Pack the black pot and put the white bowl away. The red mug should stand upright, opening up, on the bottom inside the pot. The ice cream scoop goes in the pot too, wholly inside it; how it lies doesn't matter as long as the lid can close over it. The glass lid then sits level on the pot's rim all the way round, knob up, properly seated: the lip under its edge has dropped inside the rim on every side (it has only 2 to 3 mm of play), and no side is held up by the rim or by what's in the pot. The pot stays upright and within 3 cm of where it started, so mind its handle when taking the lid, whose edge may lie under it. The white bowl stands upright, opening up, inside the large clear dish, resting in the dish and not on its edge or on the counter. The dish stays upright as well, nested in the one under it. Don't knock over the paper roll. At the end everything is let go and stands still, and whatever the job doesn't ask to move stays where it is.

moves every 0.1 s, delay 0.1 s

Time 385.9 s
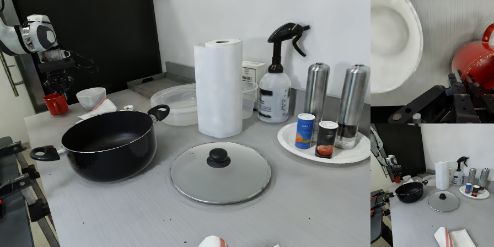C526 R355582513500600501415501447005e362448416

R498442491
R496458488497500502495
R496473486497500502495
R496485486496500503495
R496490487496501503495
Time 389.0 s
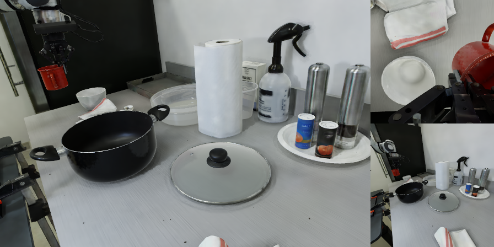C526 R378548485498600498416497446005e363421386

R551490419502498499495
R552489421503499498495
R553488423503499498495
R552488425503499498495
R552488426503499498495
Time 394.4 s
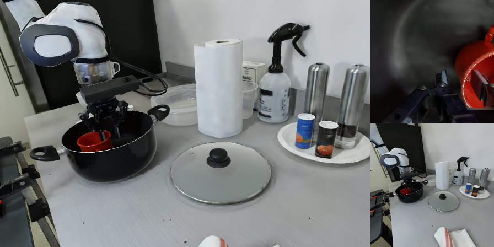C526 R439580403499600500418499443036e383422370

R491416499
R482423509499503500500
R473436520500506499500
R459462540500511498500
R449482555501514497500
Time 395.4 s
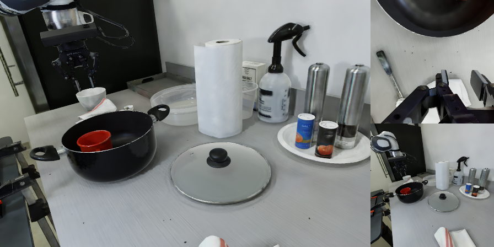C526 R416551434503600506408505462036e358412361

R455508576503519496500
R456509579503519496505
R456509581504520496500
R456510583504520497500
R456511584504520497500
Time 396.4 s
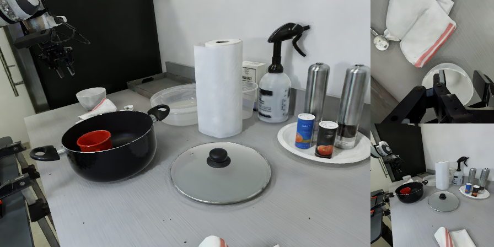C526 R378551490515598514401514507041e360421386

R471525575501519494500
R482537564500514495500
R491547555499509495500
R501546540498505496500
R506542529498504496500
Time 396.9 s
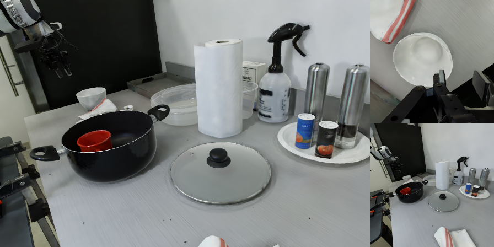C526 R365558512518597514404515523041e357432403

R508529519498503495500
R508517512499502495500
R506509507499502495500
R505506503499502495500
R504506501499502495500
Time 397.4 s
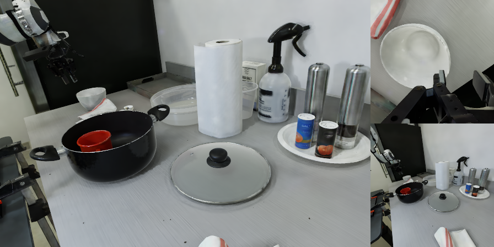C526 R366565518518597513404515524041e358439410

R504507500498502495500
R503507500498501496500
R502505501
R502503502
R502501501
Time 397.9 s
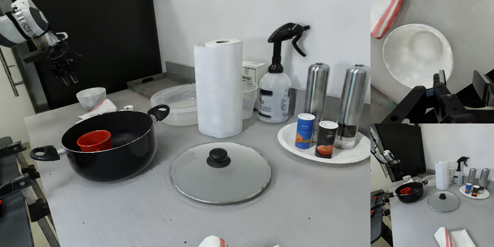C526 R366567518522597512405519525041e357440411

hold
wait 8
R500504499
R501510500
R504522501
R507533503
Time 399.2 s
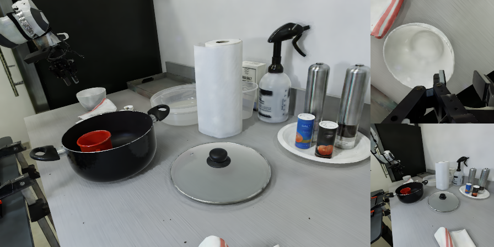C526 R367568518523597511405520525041e357441412

R509537505
R508537509
R507532511503501501500
R505527512503501501500
R504522512503500501500
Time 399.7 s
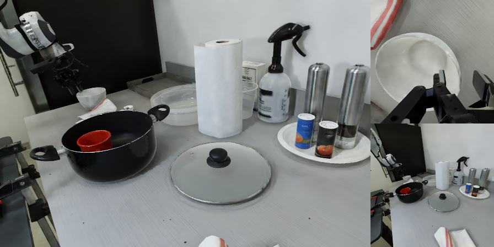C526 R370579517523597509405520525041e358447416

R503518512503500501500
R502513511503500501500
R502508510503500501500
R501505509503500500460
R501503508503500500460
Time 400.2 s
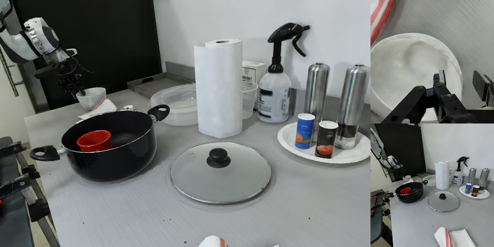C526 R371584518523597509405520525040e359451419

R500503507503500501461
R500504506503500501471
R500504505503500500481
R500503503502500500490
R499503502501500500493
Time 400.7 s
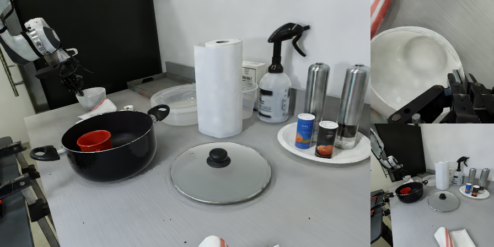C526 R371584520523597511405519525007e359451419

R499503501501500500493
R499503501501500501493
R499503501
R499503500
R499503499
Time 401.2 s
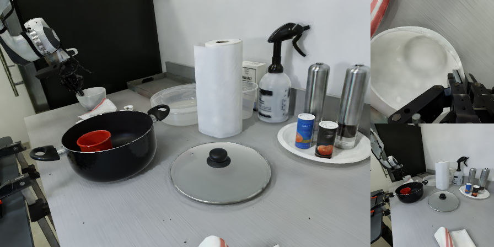C526 R371584520523597512405519526007e359451419

R499503499
R499495499
R499486499
R499466499
R499445498
R499438497
R500437494
R501451488496499500493
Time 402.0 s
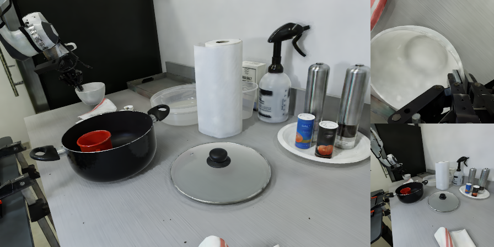C526 R371576524523596515405518527007e359449417

R500466484495499500493
R500477482495499501493
R499482483495499501493
R500482484495499501493
R500481486496499501493
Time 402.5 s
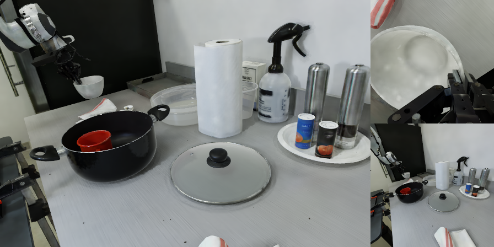C526 R371571523523596515405519527007e358445415

R500481489497499500493
R500484492
R500489494
R500496497
hold
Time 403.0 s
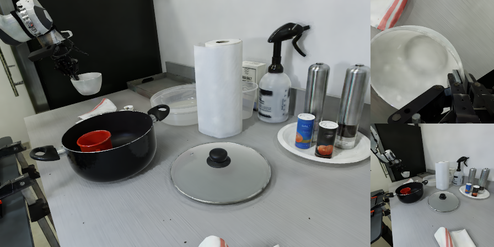C526 R371565520523597512405519525007e358441412

R501504502
R501504503
R500503504
R500503505
R500503505
R500503505
R500502505
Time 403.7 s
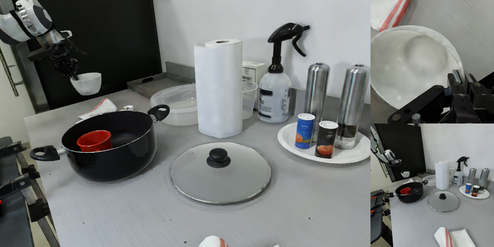C526 R371565519523597511405519525007e358440411

R500501505
R500500505
R500500504
R500500503
hold
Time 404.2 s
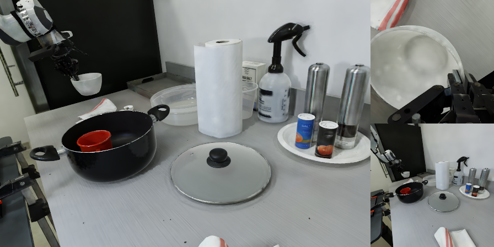C526 R371566520523597512405519525007e359441412

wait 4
R505496497
R510492495
R527480487
R542468480
R562461470
R573459459
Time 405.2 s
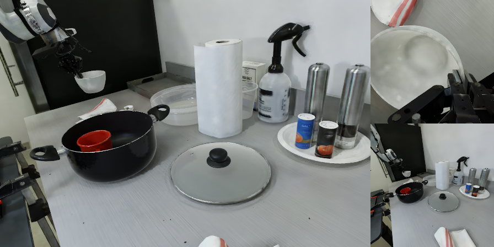C526 R378562520523597513405519526007e361440410

R579468451498500500493
R579478448
R577488448
R576494450
R576496452
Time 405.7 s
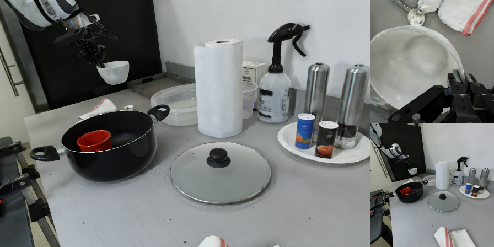C526 R410553506524596511406521526007e370433400

R576495453499499500493
R577494454
R576493456
R576493457
R578493460
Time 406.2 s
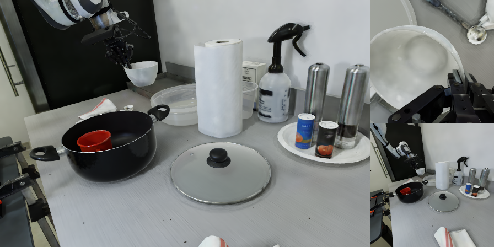C526 R442554490524597510406521526007e380432394

R578493463500499499493
R579496466
R566509474
R554522481
R533541492
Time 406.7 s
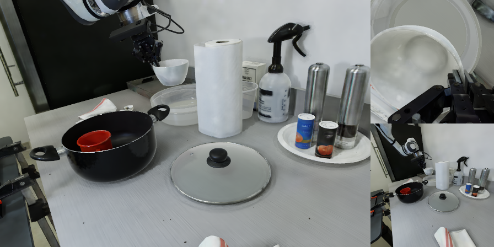C526 R471552474526596509406523526007e389435388

R518555500
R508554505
R504547506
R505535505
R506525504
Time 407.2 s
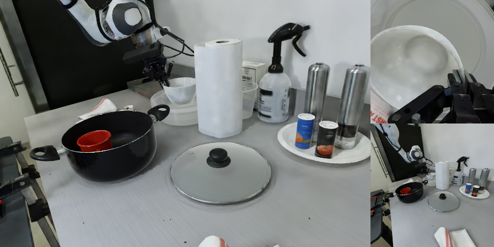C526 R476571472523597510405520526007e397445392

R506518503
R506516503
R505510502
R505505501
R505501501
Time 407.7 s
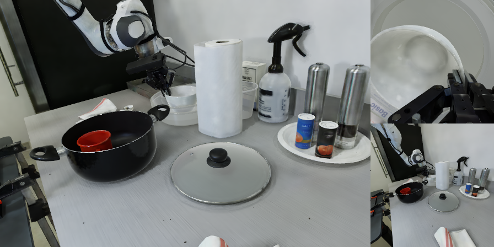C526 R477578473523597510405520525007e399450394

R504500500
R504500500
R503500500
hold
hold
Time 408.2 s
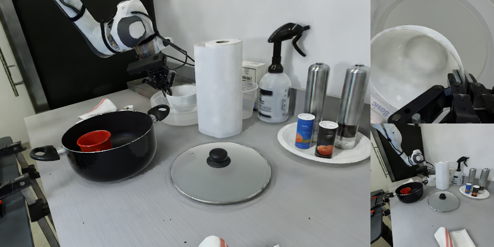C526 R477578473524596510405521525007e399450395

hold
hold
hold
R500500499500500500525
R500500499500500500525
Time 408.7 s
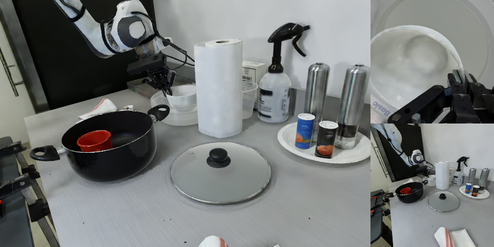C526 R478578473525596510406522525007e399450395

R499500499500500500524
R497502498500500501515
R496503497500500501506
R496503497
R496503497
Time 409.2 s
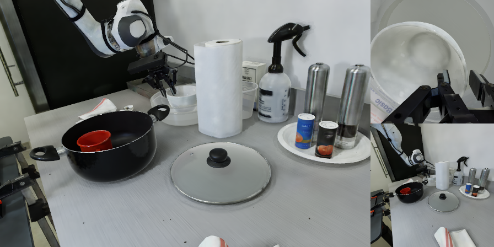C526 R479577473526596510406523525032e399450395

R496503497
R497502498
hold
hold
hold
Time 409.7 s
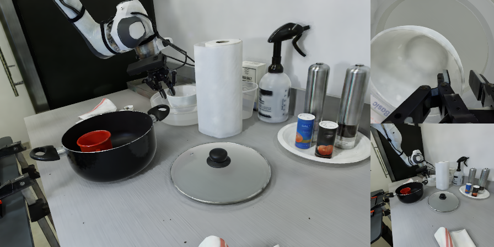C526 R478578473525596510406522525032e399450395

R500492500
R500485500
R494469500
R487456500
R477459499491489502500
R470468496483478504500
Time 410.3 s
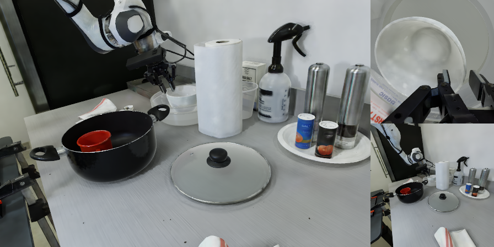C526 R478572474527596511406523524032e397447394

R461481496475466505500
R458492497471460505500
R456500499469456505500
R456504502468455505500
R461509503469456505500
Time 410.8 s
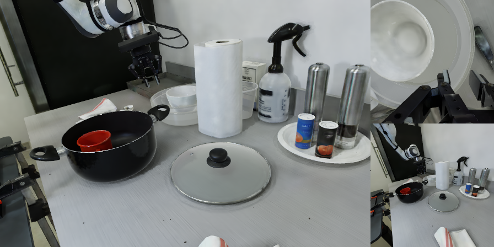C526 R462566473520598492404518477032e392442394

R466513503470457504500
R473525500478469503500
R477536498486480502500
R486536495492490502500
R493531493495495501500
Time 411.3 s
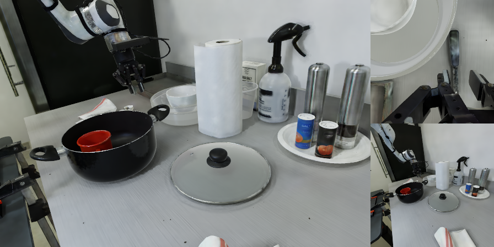C526 R447573473524593474422502437032e389445401

R500519496497497501500
R503508500
R504502502
R505500503
R505500503
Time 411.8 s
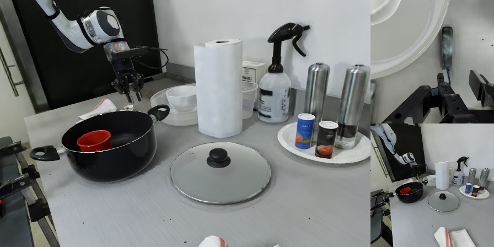C526 R445580471523593471424499435032e389448403

R505500503
R505500503
R504500503
R503501503
R501501502
R500502502
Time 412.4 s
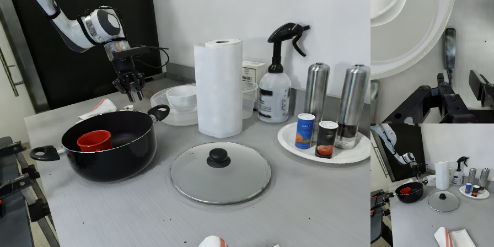C526 R446579472524593471425499434032e390448403

hold
hold
hold
hold
hold
